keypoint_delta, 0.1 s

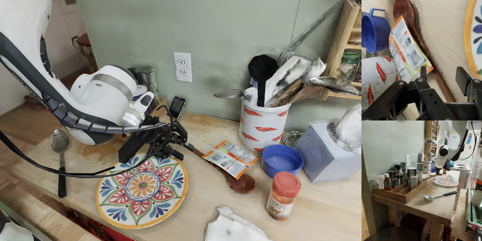R -25 450 460, 73 68 -4, -68 73 2, 44. Camera 517, -5 59 81, 100 9 0

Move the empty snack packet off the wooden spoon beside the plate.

R505499501505492502501500503
